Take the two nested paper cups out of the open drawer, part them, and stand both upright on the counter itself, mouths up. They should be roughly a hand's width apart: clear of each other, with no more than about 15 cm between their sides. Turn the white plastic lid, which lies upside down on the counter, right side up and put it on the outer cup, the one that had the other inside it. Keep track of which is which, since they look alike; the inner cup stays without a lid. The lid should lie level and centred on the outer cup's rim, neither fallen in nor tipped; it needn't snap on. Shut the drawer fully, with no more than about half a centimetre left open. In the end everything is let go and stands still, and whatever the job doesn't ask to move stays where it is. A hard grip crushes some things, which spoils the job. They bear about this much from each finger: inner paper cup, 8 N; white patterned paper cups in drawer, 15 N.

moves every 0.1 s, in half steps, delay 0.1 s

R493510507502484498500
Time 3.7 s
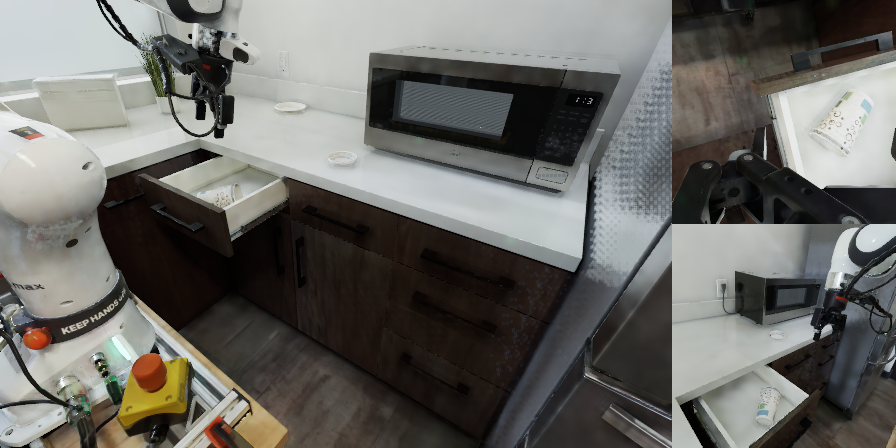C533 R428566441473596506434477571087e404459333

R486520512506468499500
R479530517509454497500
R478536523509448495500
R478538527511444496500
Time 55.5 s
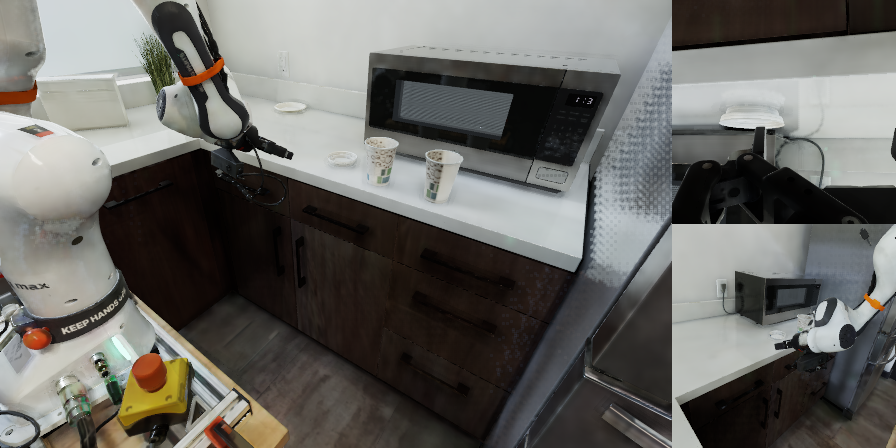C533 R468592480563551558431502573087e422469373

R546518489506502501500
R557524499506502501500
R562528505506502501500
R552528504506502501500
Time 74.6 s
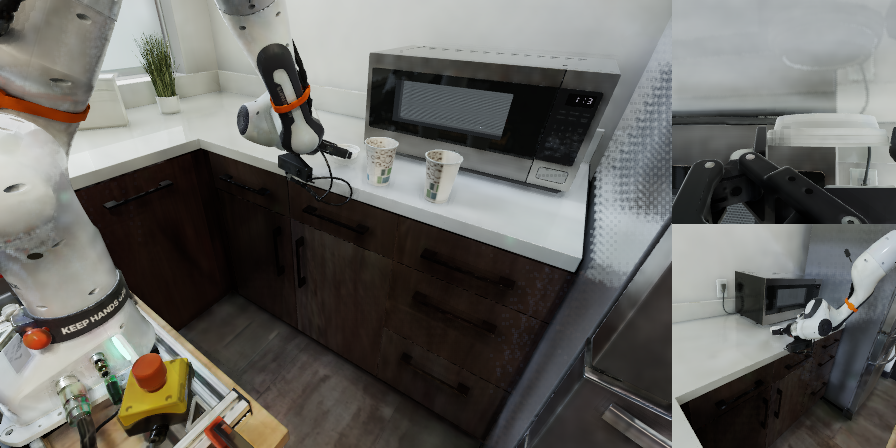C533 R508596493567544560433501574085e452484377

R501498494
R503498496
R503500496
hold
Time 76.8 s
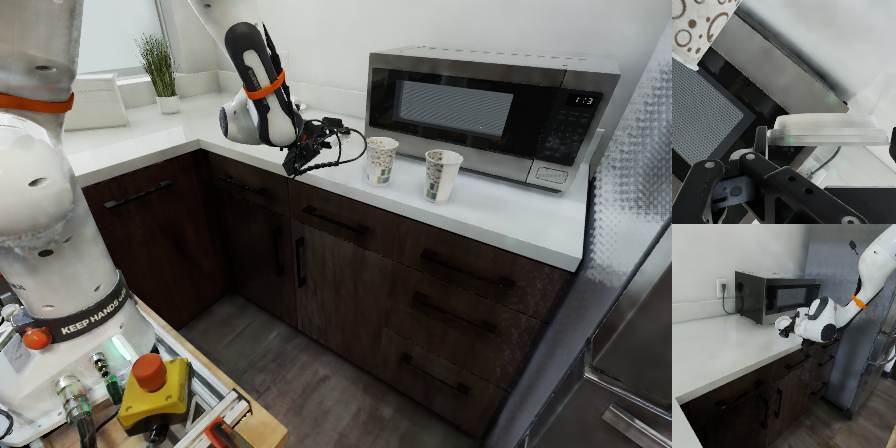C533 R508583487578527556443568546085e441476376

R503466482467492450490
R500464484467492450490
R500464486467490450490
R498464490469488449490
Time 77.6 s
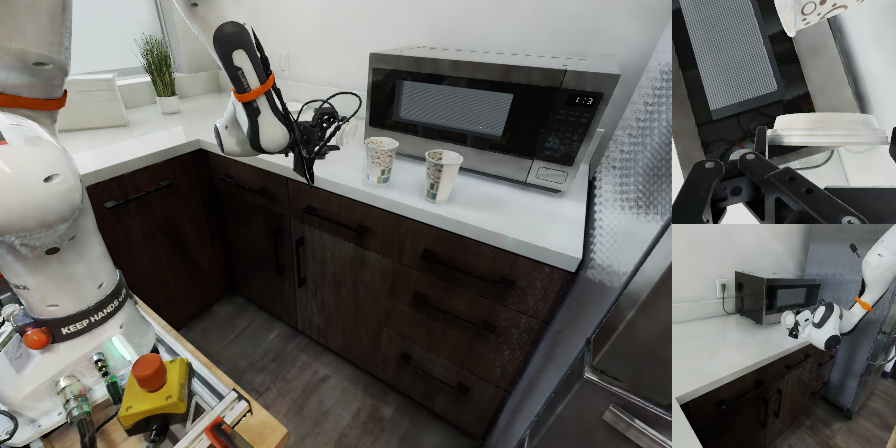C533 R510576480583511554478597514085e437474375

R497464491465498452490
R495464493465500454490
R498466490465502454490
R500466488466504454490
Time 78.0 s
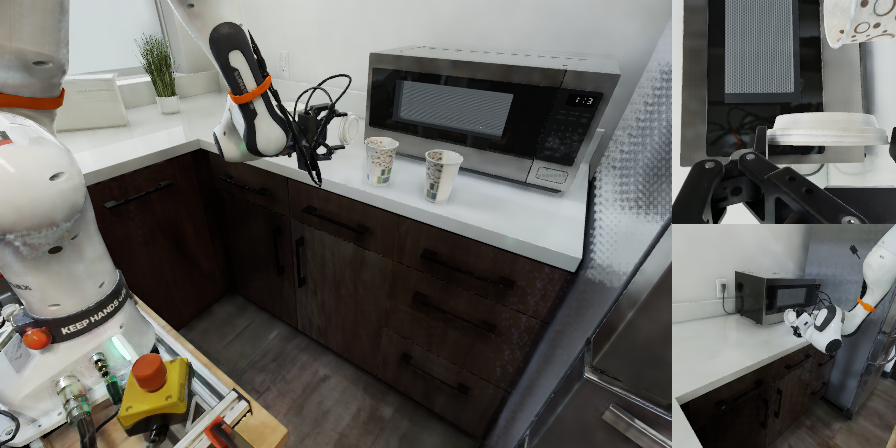C533 R512573477585503552501600493085e435474376

R502468484466506454490
R503468482466508456490
R501470482464508456490
R501472482464508456490
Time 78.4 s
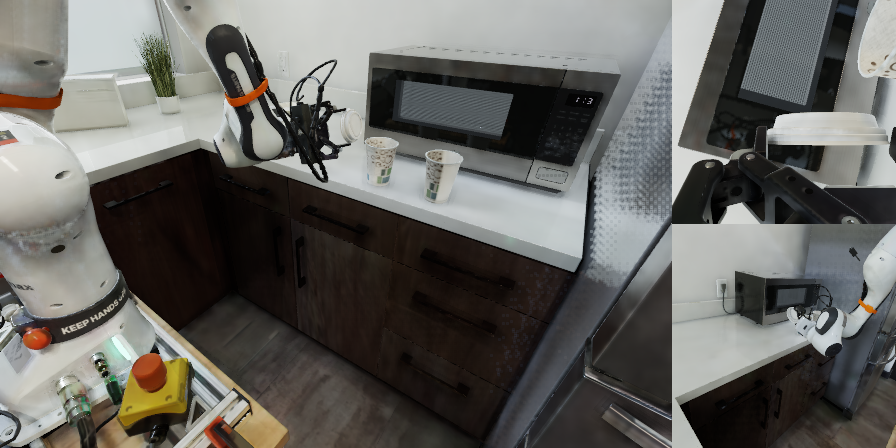C533 R513570474587495550519595476085e435474376

R500472484464508456490
R500472484466508456490
R502474486466508456490
R502476486466506456490
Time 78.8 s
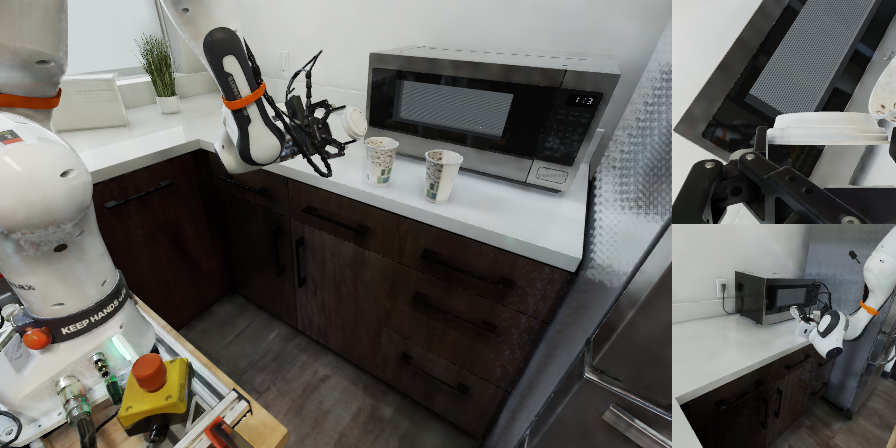C533 R515566469588487546536581455085e434474377

R504482488465506454490
R503486492465504454490e495518530
R503494496464504456490e497522534
R502498500464504458490
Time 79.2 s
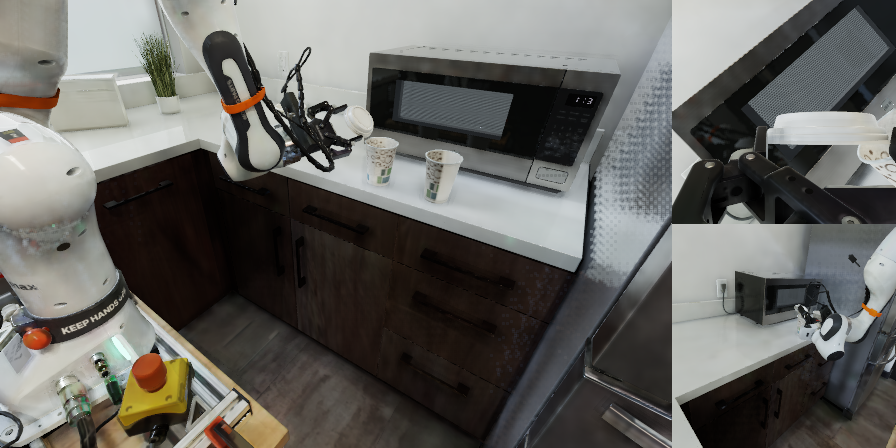C533 R518563464587479544547563438085e434475378

R504504503462506460490
R508506503461508462490
R510512503461510462490
R512514504461510462490
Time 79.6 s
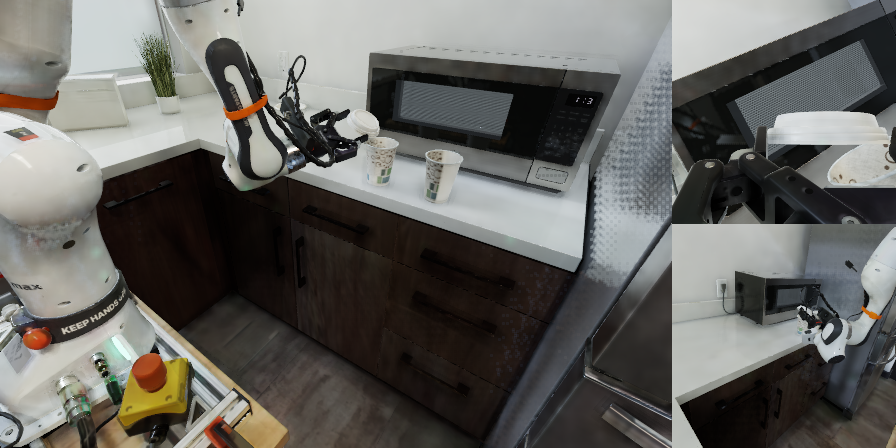C533 R521564460587474542549540423085e434477381

R511518508463510464490
R510518514467508467490
R507516517474506472490
R502510525483500477490e496532542
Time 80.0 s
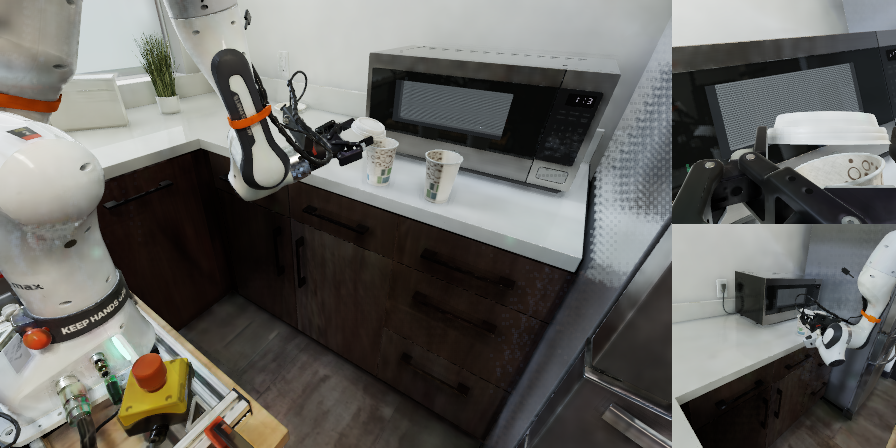C533 R523566456587470540546518413085e435479384

R502508525485500479490e494530540
R500506524485500479490
R503506521485502479490
R503508519483502477490
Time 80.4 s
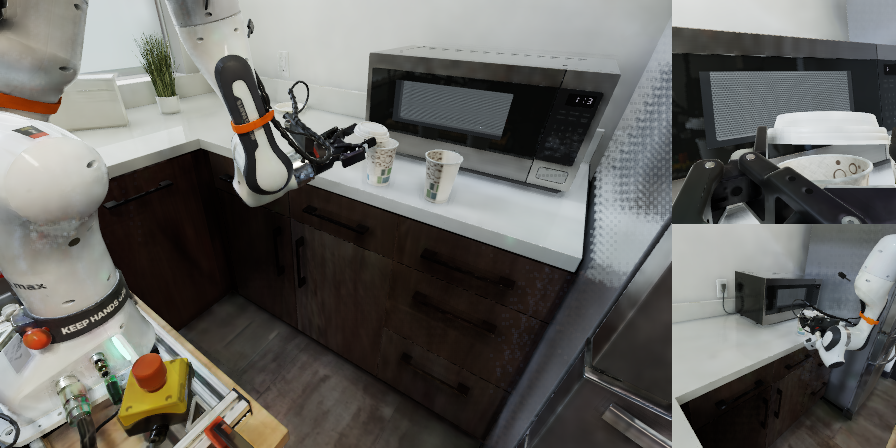C533 R525567456586468540545508411085e435481386

R503508519489500482490
R499506522494498487490
R494502527500496490490
R492498529502494490490
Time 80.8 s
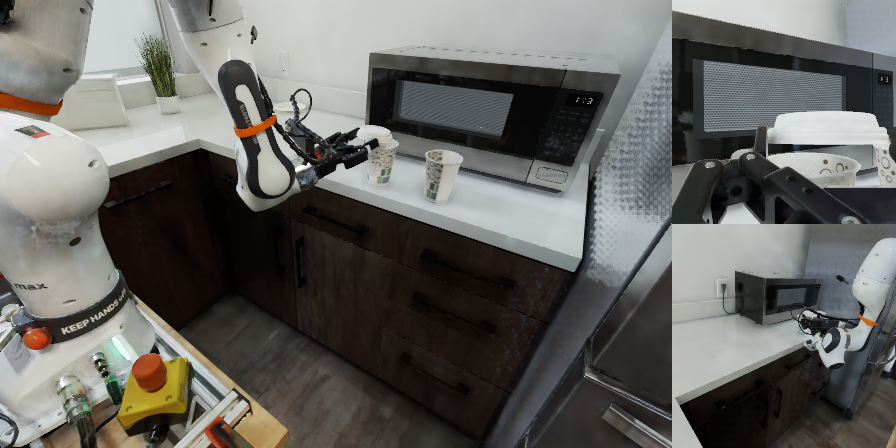C533 R526569455585467540542500409085e435483388

R492498527501494492490
R492500525501494492490
R492502523501494494490
R495502517501496494490
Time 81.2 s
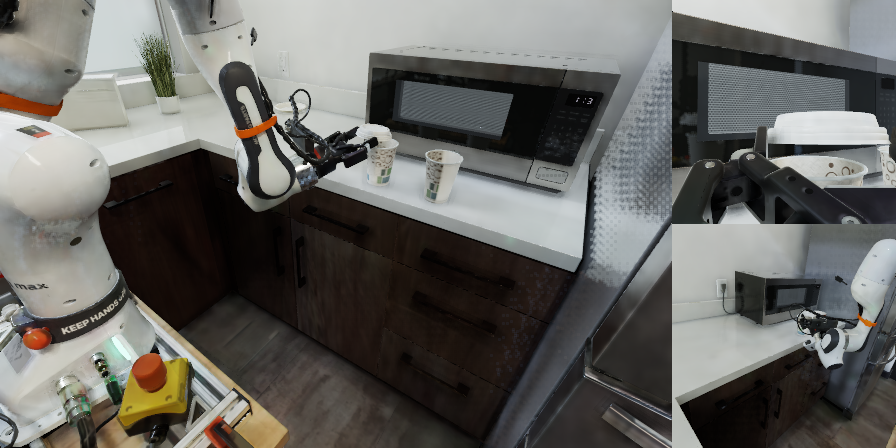C533 R525568457584464540543499410085e435484389

R498502512
R499500504
R502500500
hold
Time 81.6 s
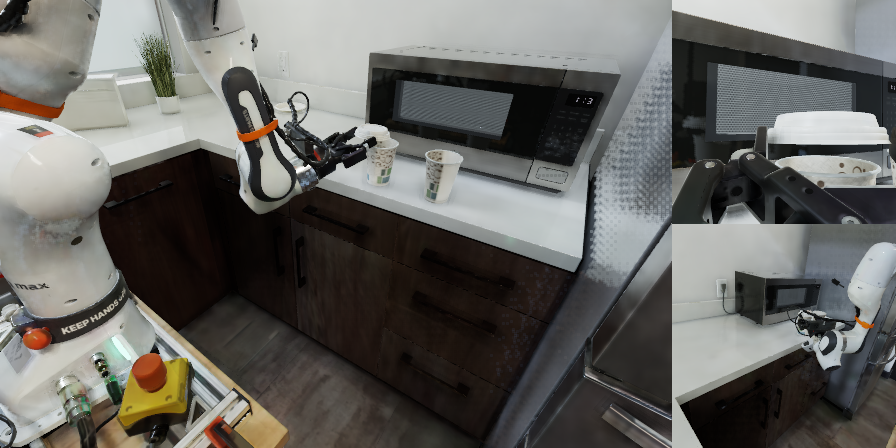C533 R525569459583463541544498410085e435486391

hold
hold
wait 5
R516502502504500501490
R530508505505500497490
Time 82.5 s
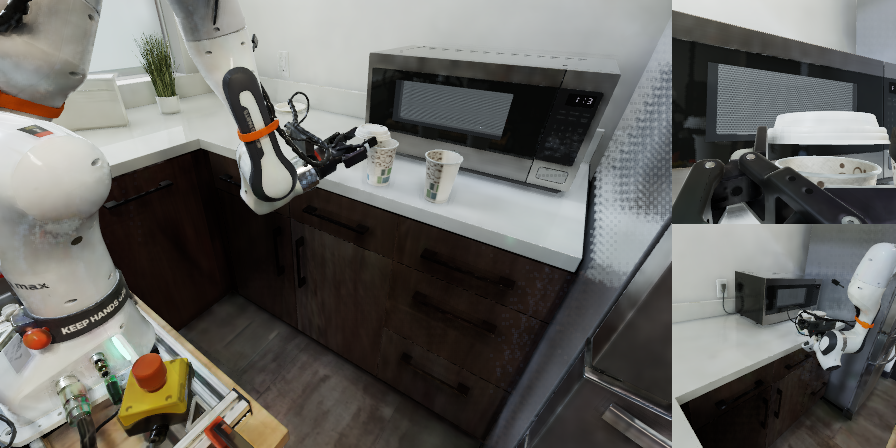C533 R525569459583462542544498410085e436486391

R531508507
R537514508505500495490
R535520509505500495490
R533522511505500495490
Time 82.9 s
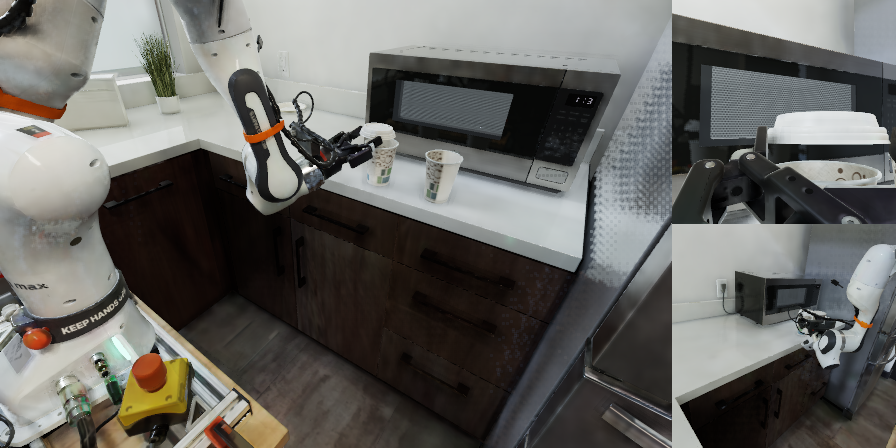C533 R529569459582460541544500410085e437488392

R528522512503500494490e505540533
R521518511e497534530
R513518510
R507520509
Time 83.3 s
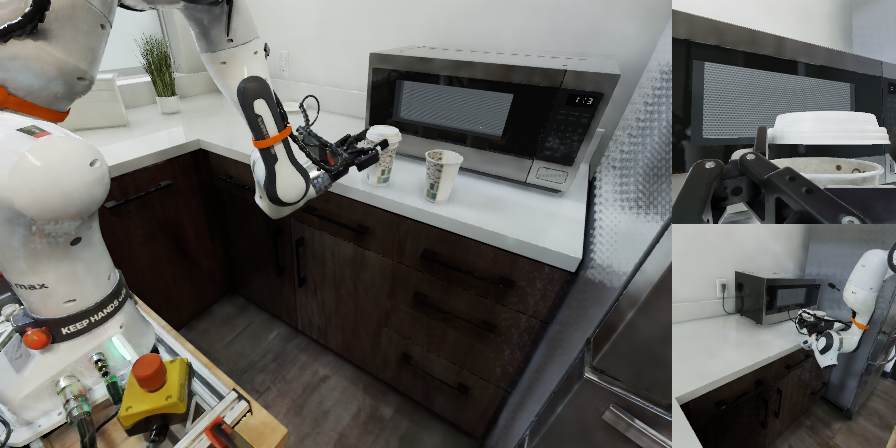C533 R533570459582459540544500410085e439491394

R503524509
R503526507
R503524505
R504522501
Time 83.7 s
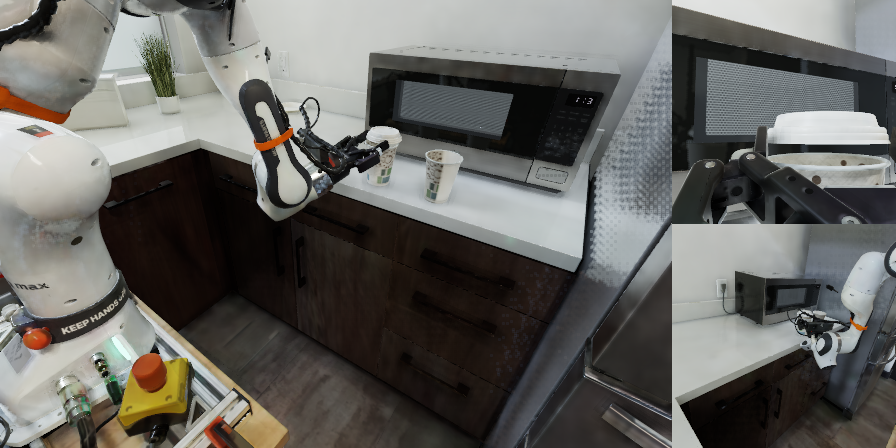C533 R533571460581458541545500411085e439492396

R504520501
R504520499
R504520499
R502520498
R502520498
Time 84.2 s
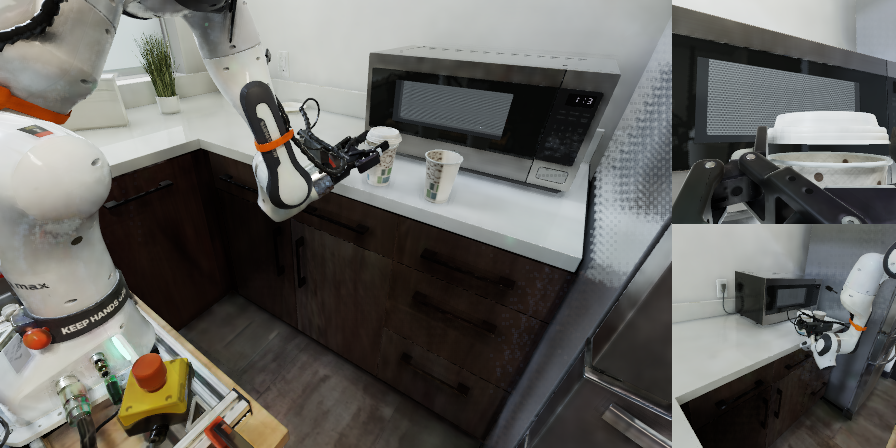C533 R533571461581457541545500411085e439493396

R502520498
R502518498
R502518498
R502518498
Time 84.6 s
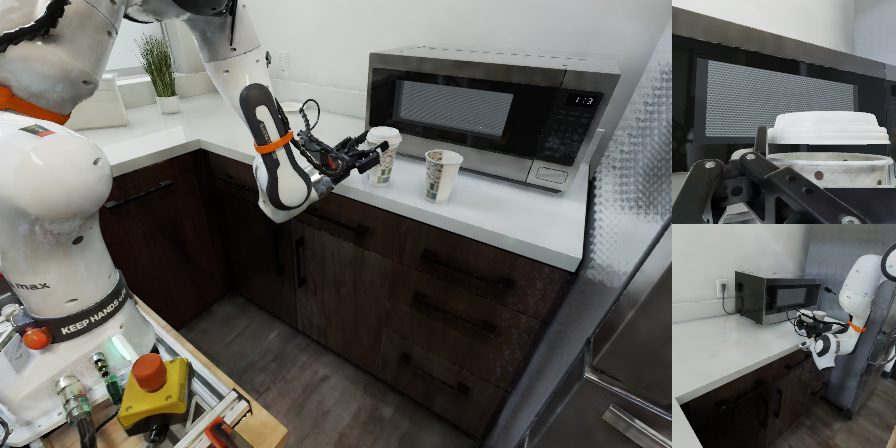C533 R533572461580456540544499410085e438494397

R502518498
R502518498
R502508498
R502498498
R497498495
R491498493
R485498492
R483498489
R483502489e482490501
R485506492e481492503
R485510492
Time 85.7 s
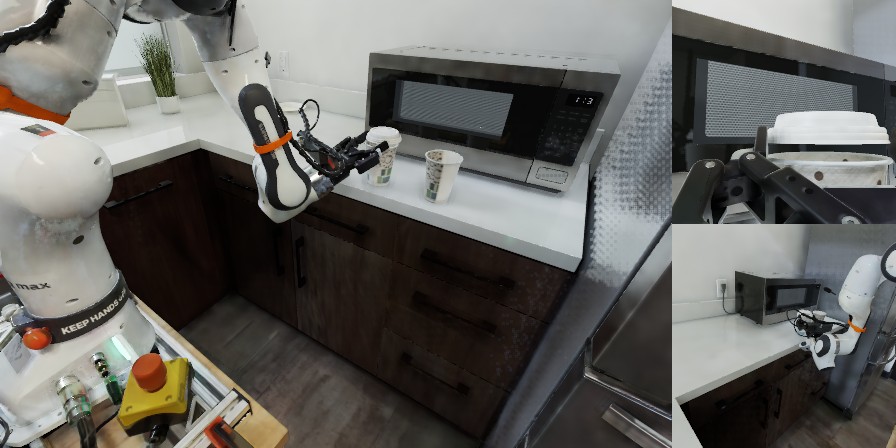C533 R532572460580456540544499410085e437494398

R489514492
R491514495
R493514495
R493514495
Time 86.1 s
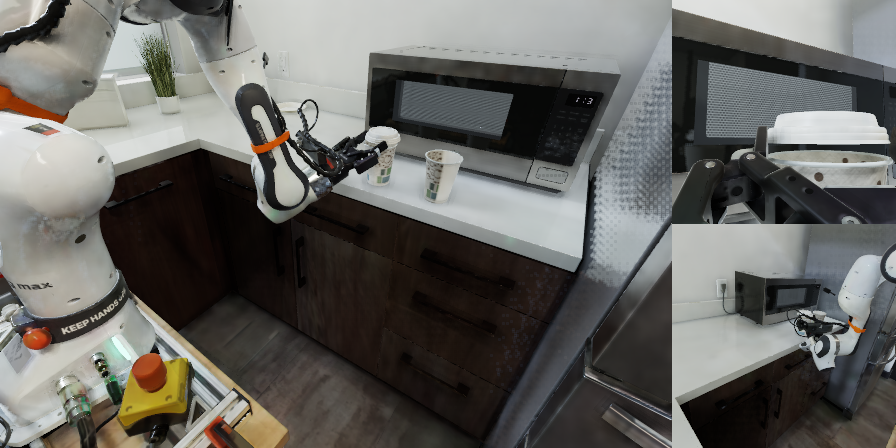C533 R532571460580456539544499410085e436494398

R493514495
R493514495
R493514495
R493514495
R493514495
R493514495
R493514495
R493514495
R493514495
R493514495
R496504497
R500496500
R502490502
R504484503
R504484503
R504482503
R496482499
R490482497
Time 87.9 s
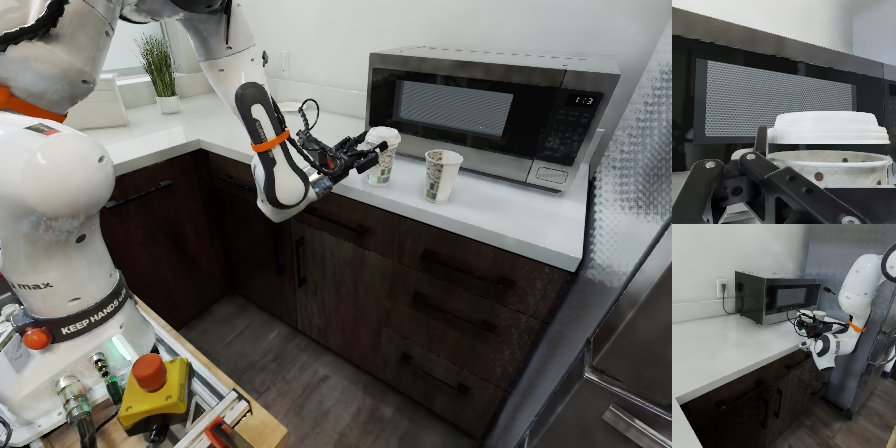C533 R532572460581457540544500410085e436494398

R487482494e483478489
R481484493e481478491
R483484493
R489484494
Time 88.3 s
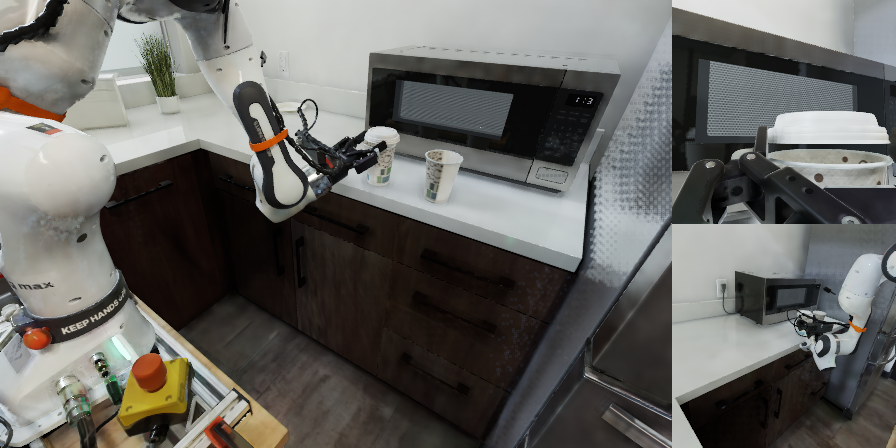C533 R531571460581457540544499410085e435494398

R493486495
R495486495
R495486495
R495486495
R497486495
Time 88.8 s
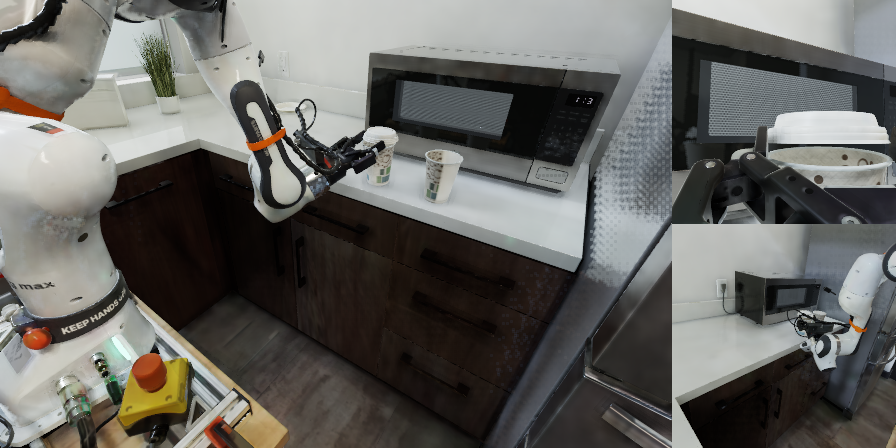C533 R530571460581457540544499410085e434493398

R498486498
R500486498
R502486500
R502488500
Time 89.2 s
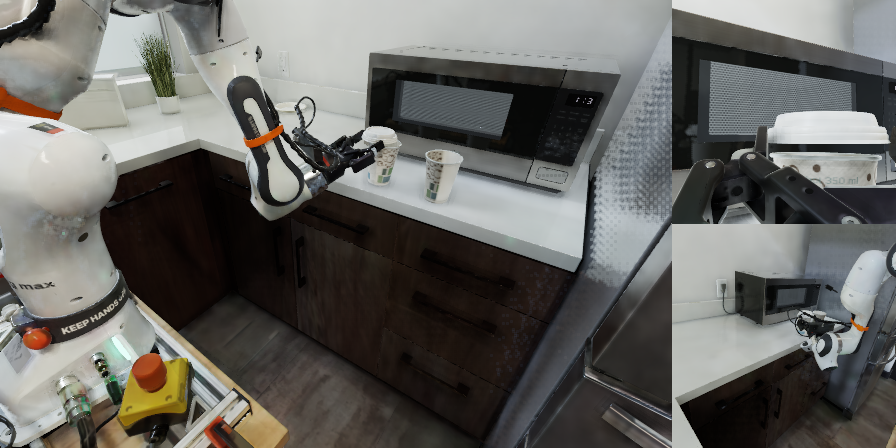C533 R530570459582459540544500410085e433491397

R502492502
R502496502
hold
hold
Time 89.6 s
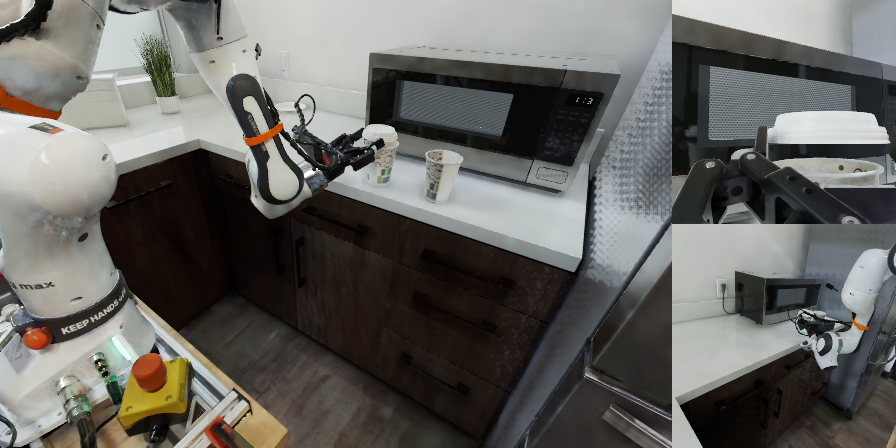C533 R530570459582459540544500410085e433491397

hold
R506506499
R509512497
R510516498
R510520500
R508524503
R505526505
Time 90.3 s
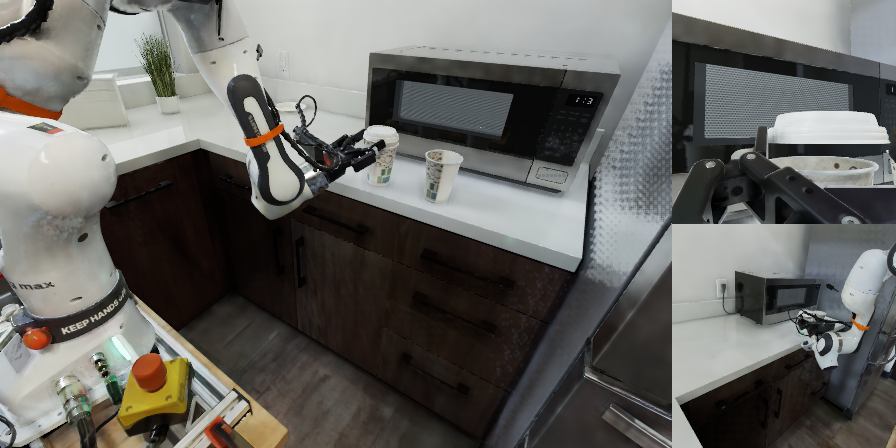C533 R530570458582459540544500410085e433491397

R509522507
R511518510
R514514512
R517514511
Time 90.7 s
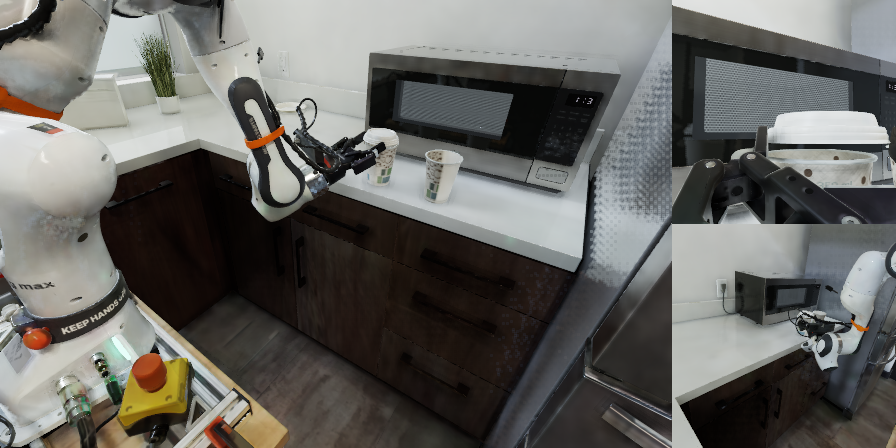C533 R531572458582459540544499410085e434492397

R515514510
R513516510
R509516509
R509516507
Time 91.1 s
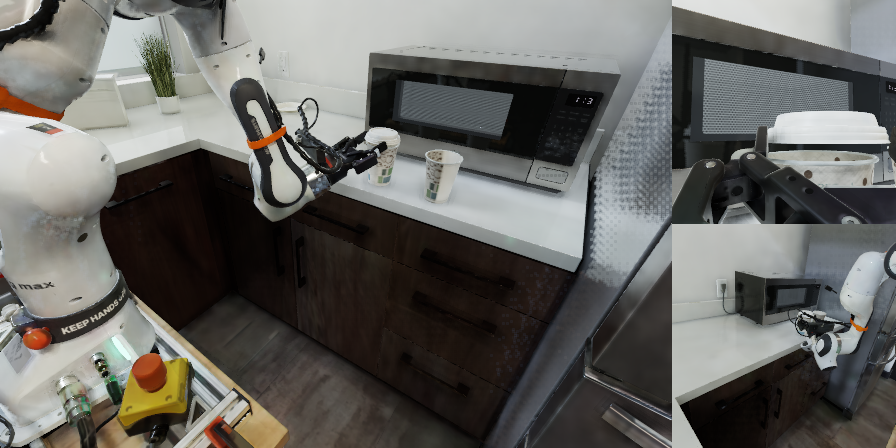C533 R532572459582458540543500410085e434493398

R507516507
R507516507
R507516505
R506516503
R504516501
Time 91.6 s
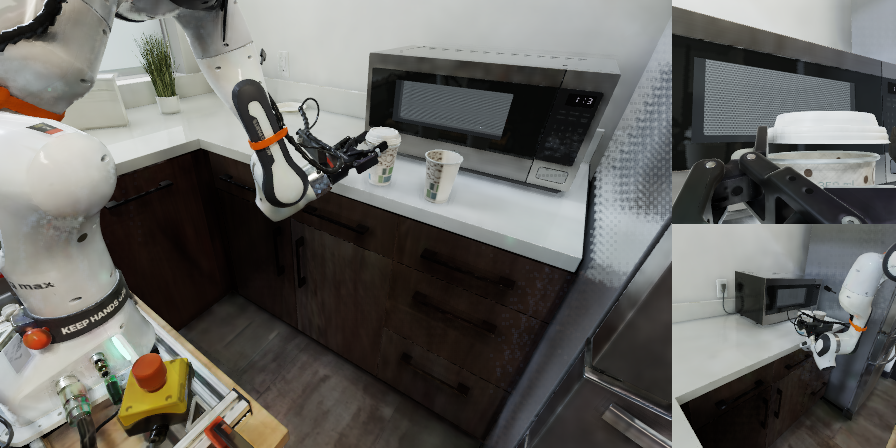C533 R532571460581457539544500410085e435493398

R502516498
R500516498
R501516496
R501516496
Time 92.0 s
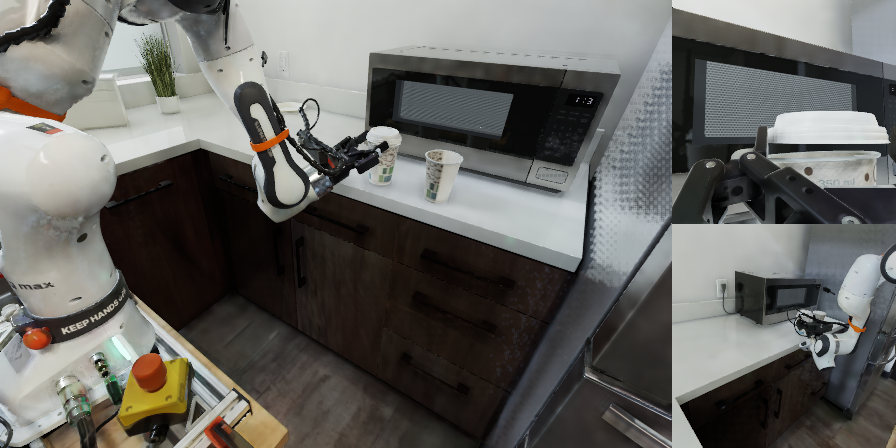C533 R533572460581456540544500410085e435494399

R501516496
R501516496
R501516496
R501516496
R500504498
R500494500
R500488500
R500484500
R496484497
R495484495
R485484490
R478486485
R478486485
R472488482
R470492483
R470492485e479480493
R474498488
